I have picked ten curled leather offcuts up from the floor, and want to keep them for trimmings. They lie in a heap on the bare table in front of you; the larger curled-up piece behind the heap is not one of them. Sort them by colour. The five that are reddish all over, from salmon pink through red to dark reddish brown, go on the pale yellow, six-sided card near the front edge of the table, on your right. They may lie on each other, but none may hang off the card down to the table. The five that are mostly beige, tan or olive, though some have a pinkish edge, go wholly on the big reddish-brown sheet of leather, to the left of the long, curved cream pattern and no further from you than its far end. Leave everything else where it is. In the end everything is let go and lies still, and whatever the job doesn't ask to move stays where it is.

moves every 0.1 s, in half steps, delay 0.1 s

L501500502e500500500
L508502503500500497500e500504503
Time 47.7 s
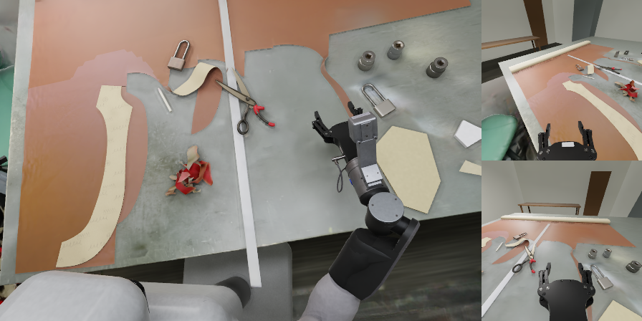C572 R534674330478528594597500523071e518701210 L323672314542558570585502447070e330656198

L516504510502502496500e502508506
L526506515502504493500e501510510
L534506518501504492500e503514513
L544506523502504490500e503518516
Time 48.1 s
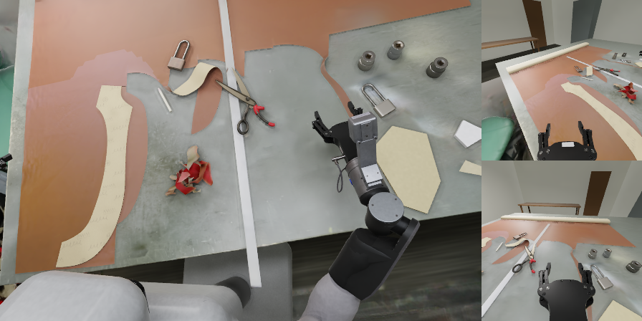C572 R534674330478528594597500523071e518701210 L326673316545557569584500446070e330657199

L553506528502506487500e504520520
L563506531503508485500e505522525
L571504534503510485500e506524529
L581500536503512485500e506524532
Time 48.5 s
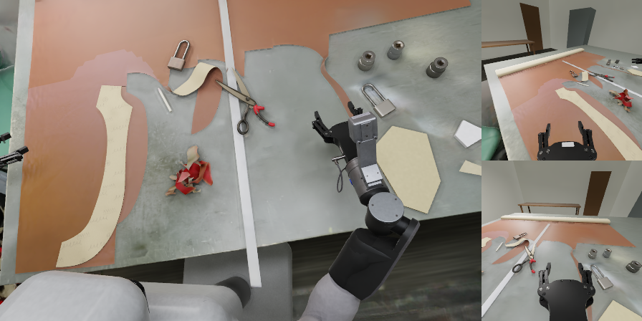C572 R534674330478528594597500523071e518701210 L337675322552552568581493442070e331661203

L591496538504512483500e507524536
L599494539504514483500e508524540
L609490539503518485500e509524548
L616484538503520485500e508520553
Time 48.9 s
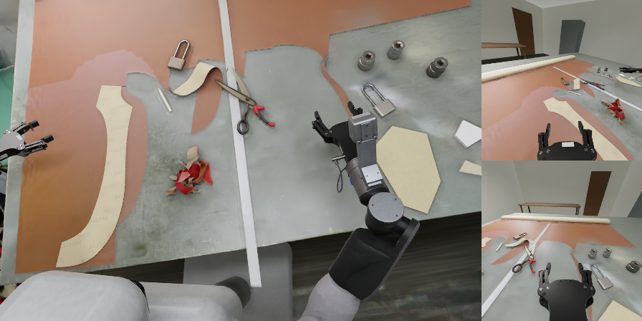C572 R534674330478528594597500523071e518701210 L355675329564544563575485435070e332666211

L624476534503520485500e508518556
L630474529502522487500e510514558
L639470524501524489500e511510562
L641466517501526492500e512504566
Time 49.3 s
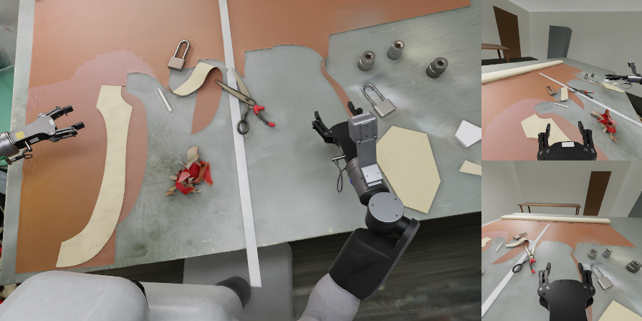C572 R534674330478528594597500523071e518701210 L379671336576537554563479425070e334669222

L643464507502526493500e511500569
L643462499502528496500e511494569
L643466489500530500500e511486572
L639466481500528503500e513480573
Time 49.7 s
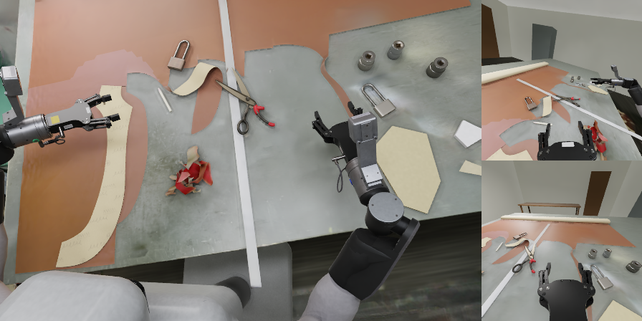C572 R534674330478528594597500523071e518701210 L407665337586534539548477415070e336668235

L634470472500528506500e513474571
L626476463501530510500e513466571
L617482458500528513500e513458568
L606490452501526517500e512454563
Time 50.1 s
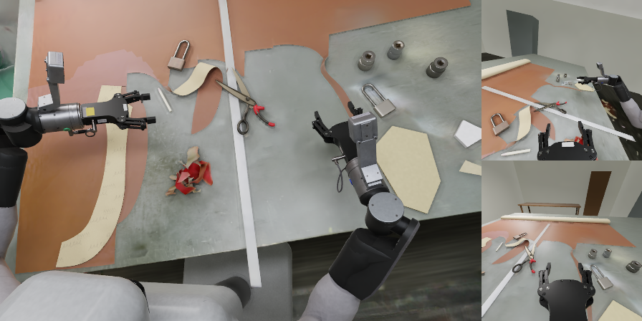C572 R534674330478528594597500523071e518701210 L432661331590538522532477408070e338663248

L593502449501526520500e512448558
L579508448501524523500e513442555
L564518448501520526500e510438549
L549522450501518528500e511434543
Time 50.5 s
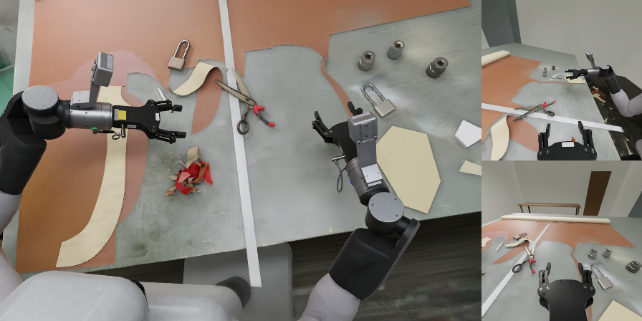C572 R534674330478528594597500523071e518701210 L450663321586551507520480404070e340652259

L533530456502514530500e511432538
L519534460503512531500e510430531
L504538465503510534500e508430525
L492538472503508534500e510430521
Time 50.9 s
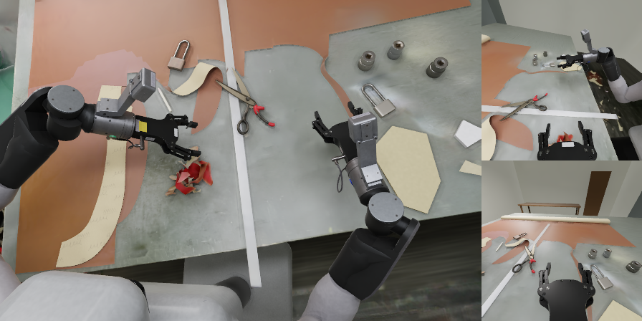C572 R534674330478528594597500523071e518701210 L455669313573568500515484402070e342639266

L480538480503506531500e508430512
L470538486503502531500e505432506
L461536491503500531500e506434500
L455532494505498530500e506436498
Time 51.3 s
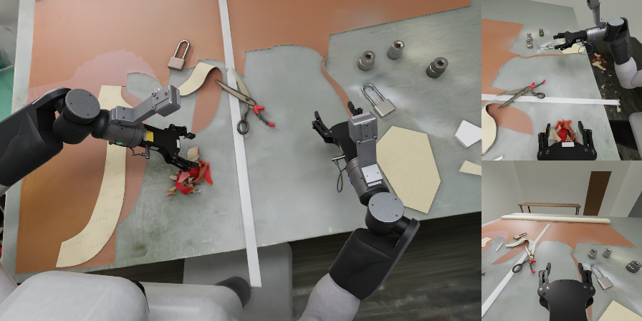C572 R534674330478528594597500523071e518701210 L451678309557582499515489402070e344626268

L449528499503496529500e505440493
L448524500504496526500e503446492
L447520503505494525500e504450489
L447516503504494523500e504456489
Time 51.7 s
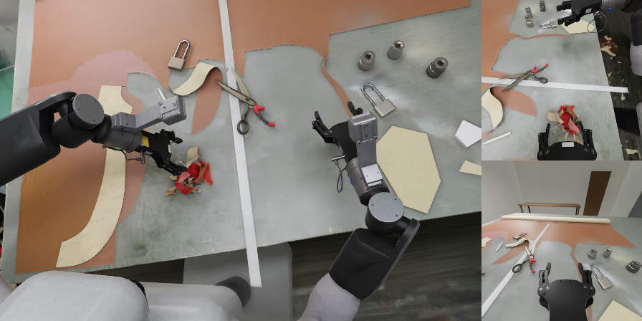C572 R534674330478528594597500523071e518701210 L441683309540591503520494402070e344615267

L450512503501494520500e504460489
L456508504501494517500e504466489
L463506503503496513500e502472490
L470504502502496512500e501478492
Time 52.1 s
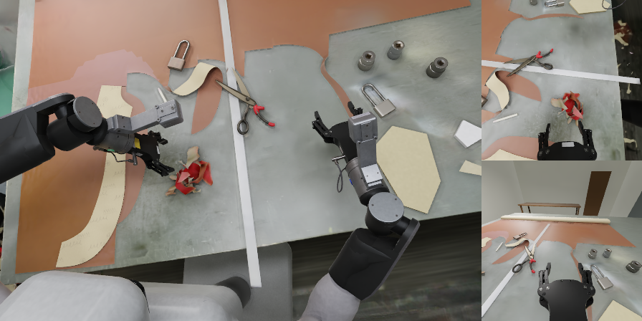C572 R534674330478528594597500523071e518701210 L432686310528596506525499403070e345608265

L477502501501498507500e502484493
L487500500501498504500e502490496
L496500501e502496499
hold
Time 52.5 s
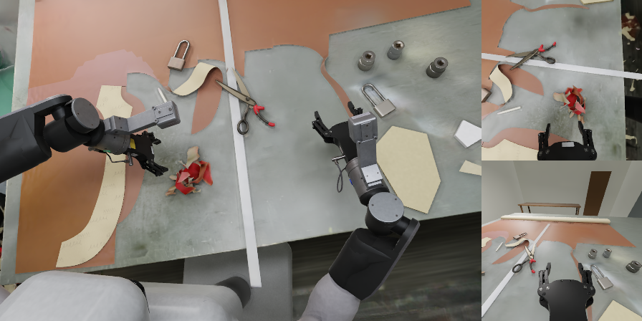C572 R534674330478528594597500523071e518701210 L428686310524597507527501404070e345605264

hold
hold
hold
L503502500500516503482
L505504503502532506482
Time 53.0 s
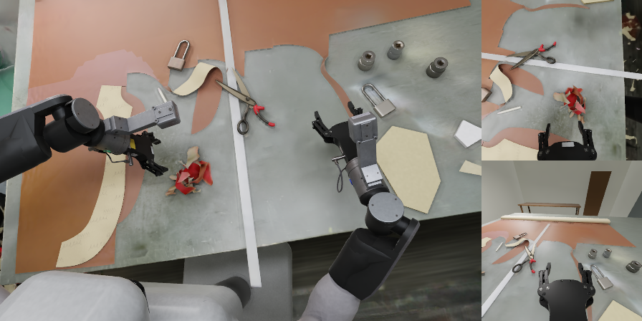C572 R534674330478528594597500523071e518701210 L428687310523597506525501403068e346605264

L508504509504536505488
L506506508504536505500e531464508
L505506509505536506500e531466508
L505504509504536507500
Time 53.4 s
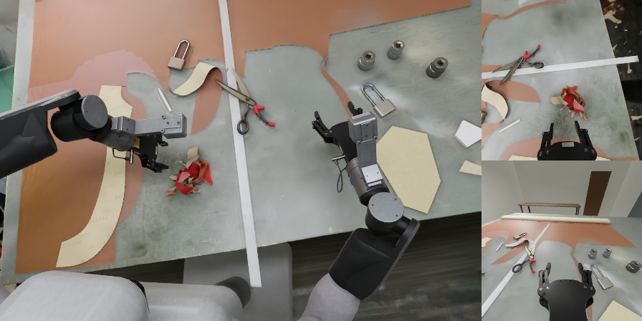C572 R534674330478528594597500523071e518701210 L430688311522598503499503400053e350600266

L506504508502536506500
L505506509504536505500
L506506508505536506500
L506506508505536506500
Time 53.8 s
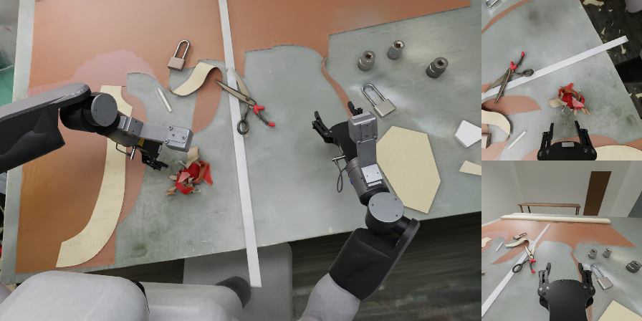C572 R534674330478528594597500523071e518701210 L431689312518598500473505404053e356596268

L508506506502538506500
L506506508502536506500
L506508508502536506500
L507508505502536506500
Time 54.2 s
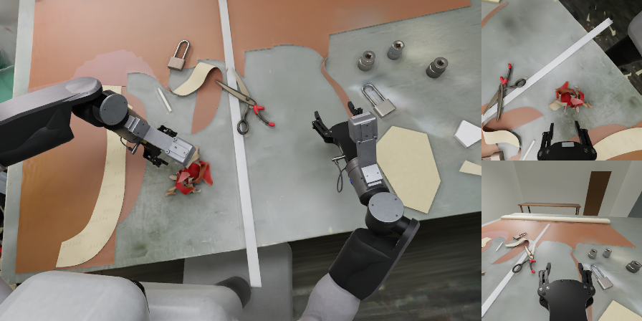C572 R534674330478528594597500523071e518701210 L432690313514599499448506415053e361595271

L507508505502536506500
L507508505502538506500
L506508508504538505500
L506508508504536505500
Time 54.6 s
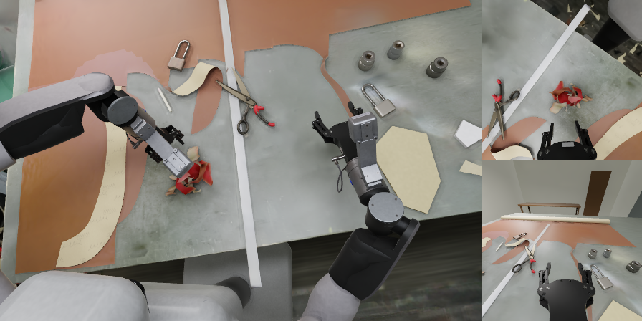C572 R534674330478528594597500523071e518701210 L434691315510599498427506432053e365594273

L507508505502536506500
L508508503502536506500
L510508505502536506500
L508508506502538506500
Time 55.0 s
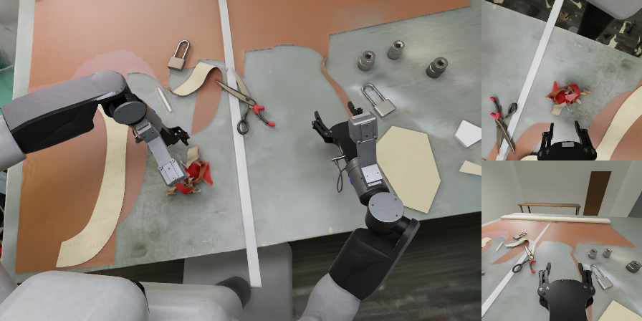C572 R534674330478528594597500523071e518701210 L435692316506600498412504453053e369595275

L508508506502538506500
L508508506502536506500
L510508505503528503500e526494506
L510508505501518502500e525492505
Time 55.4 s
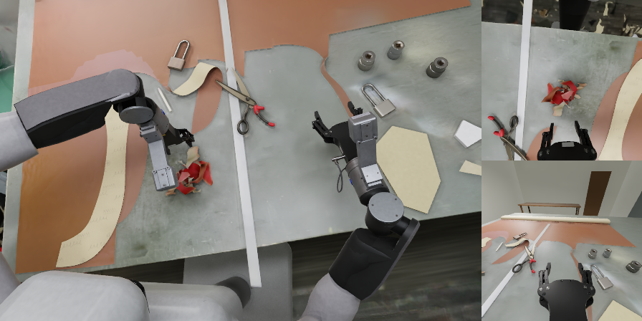C572 R534674330478528594597500523071e518701210 L437693317502600499403502477053e374595277

L505506509501514504500
L506504510503514503500
L504504505501508502500
L503504500
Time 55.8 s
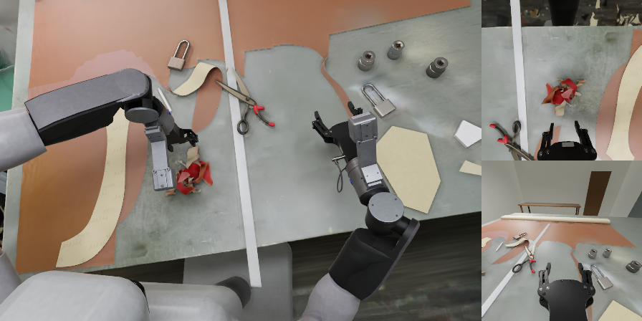C572 R534674330478528594597500523071e518701210 L438694319500600500401500487053e377595278

hold
hold
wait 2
L505522503
L511540509
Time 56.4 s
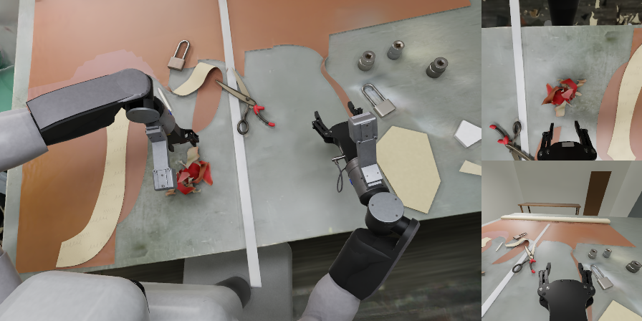C572 R534674330478528594597500523071e518701210 L439695319500600500401500487053e378595279

L507534505
L503530503
L504530505
L503534503
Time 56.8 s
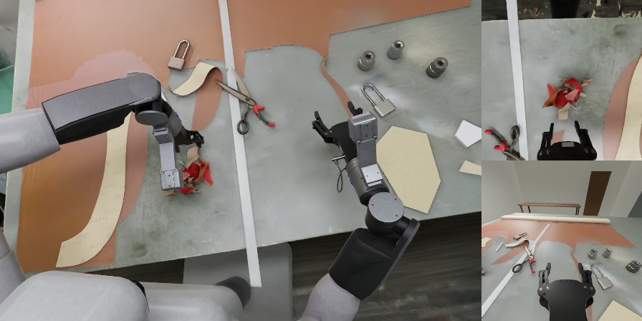C572 R534674330478528594597500523071e518701210 L440701320501600500401501488053e380598281

L501522504
L500518503
L498518501e494520508
L497518500e491522508
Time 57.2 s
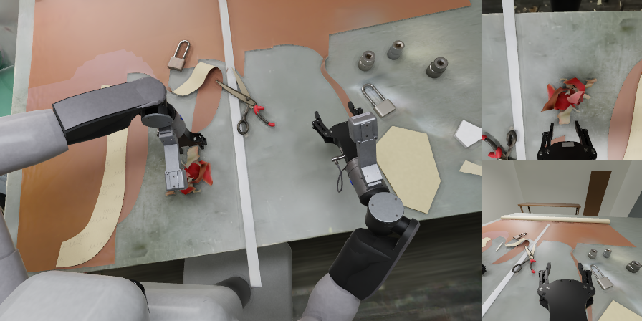C572 R534674330478528594597500523071e518701210 L441706320500600500401500488053e381601282

L499516498
L498510501
L498510504
L498512504
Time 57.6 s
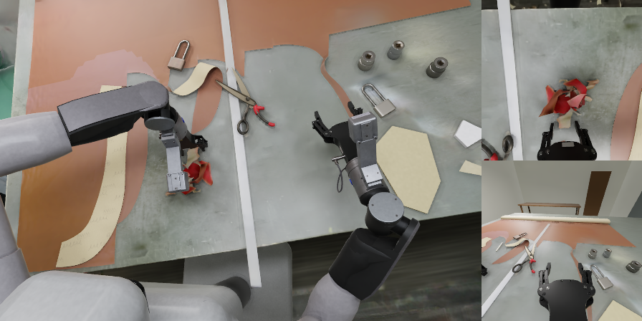C572 R534674330478528594597500523071e518701210 L441708320500600500401500488053e381604283

L498512501
L497508500
L498502501
L498502501
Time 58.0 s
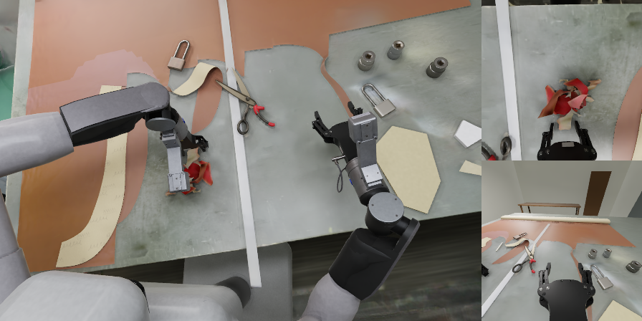C572 R534674330478528594597500523071e518701210 L441710320500600500401500488053e381605284

hold
L498502501501500502460
L498502501501500502460
L498502501500500500460
L498500501500500500473
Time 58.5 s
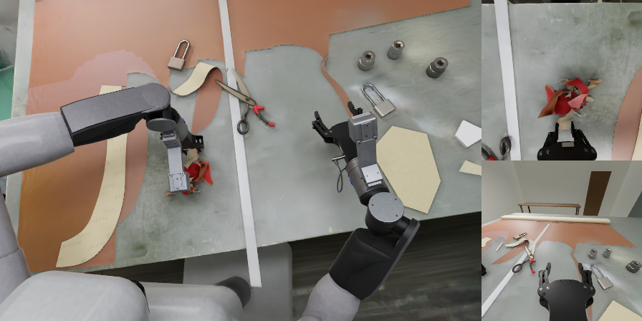C572 R534674330478528594597500523071e518701210 L441710320500600500401500488028e381605284

L499500498500500500473
L499500498500500500473
L500488500e490502498
L498476501e489496496
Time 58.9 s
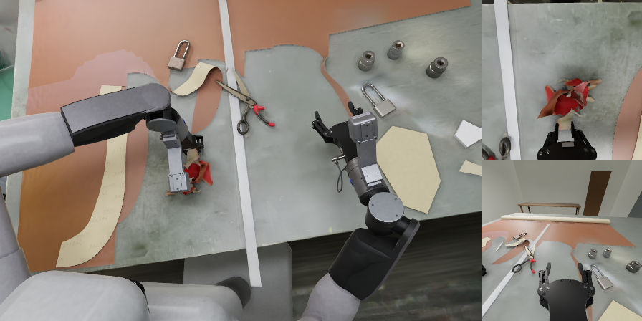C572 R534674330478528594597500523071e518701210 L441710320500600500401500488028e381605284

L503470500
L502468499
L494454500502492499490
L483444499500482500490
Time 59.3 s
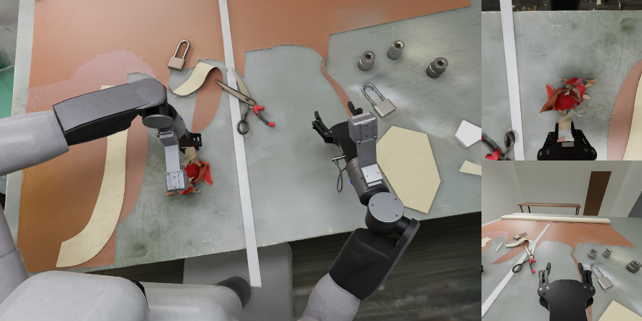C572 R534674330478528594597500523071e518701210 L440705320500600500401500487028e379603282

L461442497502472499490
L443446491502466499490e451454461
L429450487500462500490e445454454
L428450490501462502490
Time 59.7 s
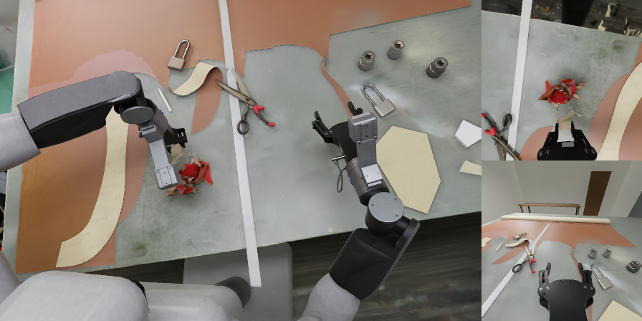C572 R534674330478528594597500523071e518701210 L432695318500600500406500467028e371596277

L430452489502460499490
L431452487502462499490
L457470492502478499490
L486486499502494499490
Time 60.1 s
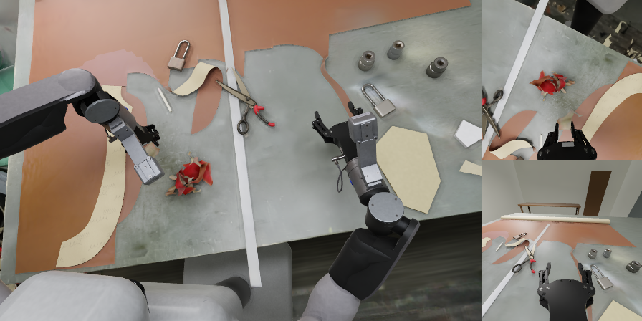C572 R534674330478528594597500523071e518701210 L419686316500600500417500444028e361591269

hold
hold
hold
R482506494492490491460 L485500510502498499490
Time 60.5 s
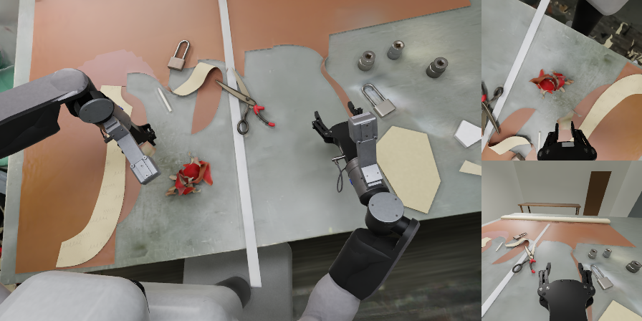C572 R534674330478528594597500523071e519701210 L418686316500600500418500443028e359591267

R466510487483480480460 L468504522503496500490
R457512484481476474466 L458506528503494500490
R457510484481474474485 L459508529504494499490
R457512484481474474494 L459508529504496499490
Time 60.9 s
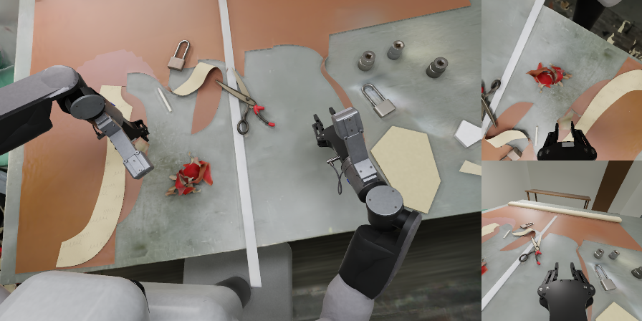C572 R527676328470540587593492536028e530698210 L412686320500600503419502441028e357592266

R459510485481476474500 L460510527503496500490
R459512485481476474500 L460510527
R459510485482474473500 L458510525502496499490e473528496
R459510485481474474500 L458510525504494499490e471530496
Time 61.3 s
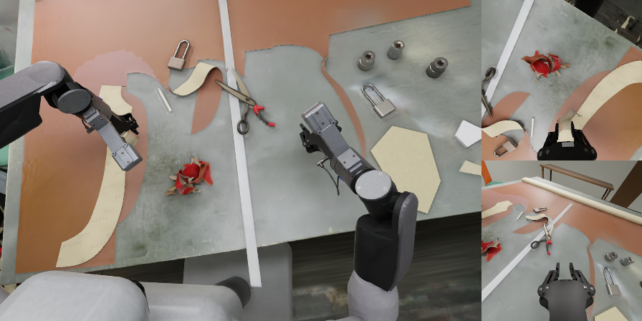C572 R518679325464557574583483553025e546689213 L404688325500600505421503439028e354594265

R461510486481476474500e584420534 L461510525503494497490
R463510487481476474500e579412538 L461508525503496497490
R467512486482476473500 L458508525
R464510486482474473500 L456510522503496500490
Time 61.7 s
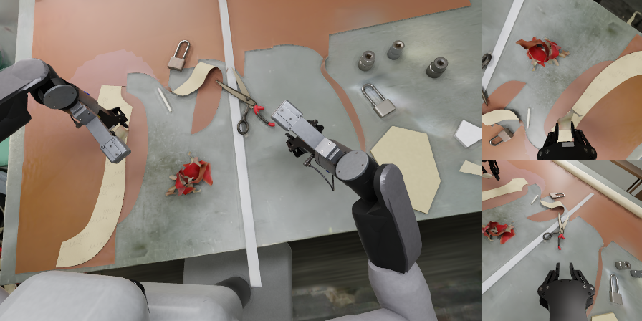C572 R510682321464573558569479569025e560675220 L396689330501600508422505437028e349598264

R461508486482474473500 L457510523503494500490e479526494
R464504489484476475500e533408566 L456510522503494500490e476528494
R463502490484476475500e520410570 L459512519503496497490
R472502492484478472500 L457510518503496497490
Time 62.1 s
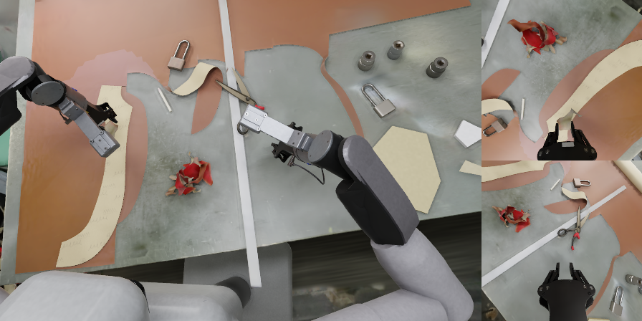C572 R501685317467585540551480584025e566659233 L387690335500599510424507435028e346602263

R464500491484476475500 L456510519503496497490
R459500492483476477500 L453510519503496500490
R459502492483476477500 L453510516503494500490
R462500493484476475500 L452510515503494500490e481524490
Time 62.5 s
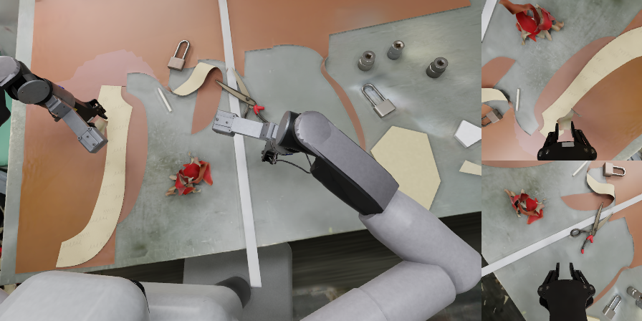C572 R494687314477595523533485593025e565645247 L379692339501599513426509433028e343605261

R462500493485474473500 L451510513503496500490e478528490
R462500493486474475500 L454512510503496497490
R462502493485476476500 L455510509503496497490
R458504491486480478500 L451510507504496499490
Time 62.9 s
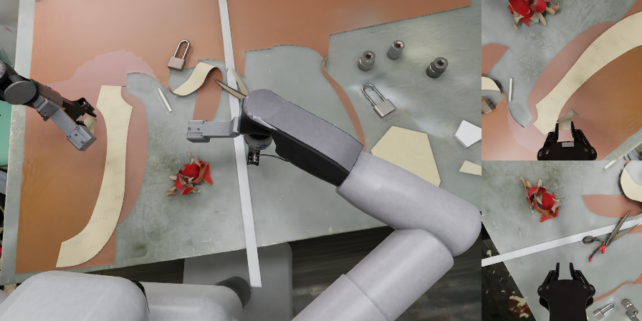C572 R486689311491599507514494599025e557628261 L369693342501599515428511432028e340608259

R454506489490482482500 L450510506503496500490
R443510483497490490500 L449510502502494499490
R438514479 L450510503503494500490
R432516476e448458526 L449512502503496500490
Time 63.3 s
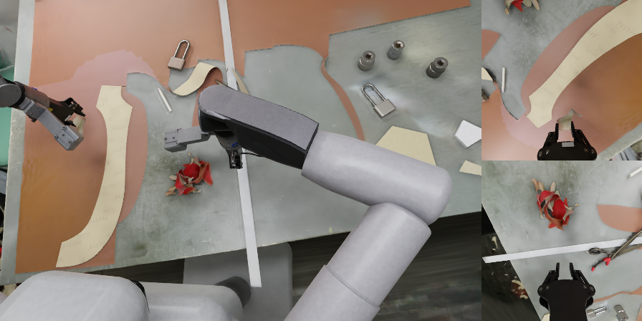C572 R476691308500600501506499600025e545618270 L360695343501598518430513430028e337611257

R435514476 L452510499502496499490e481526484
R442506484 L449512499e483526486
R440504485 L452514502502498499490
R443504485 L457516502
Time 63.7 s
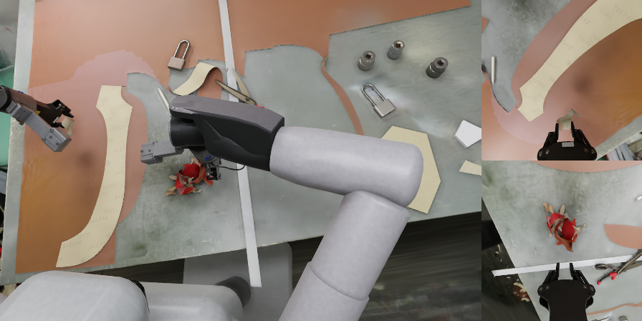C572 R462693302499600500505500600025e534609274 L350697343501598519431514429028e334614254

R451502486 L464516501
R461500488 L470516499
R479500497 L482512497
R485500497 L487512498
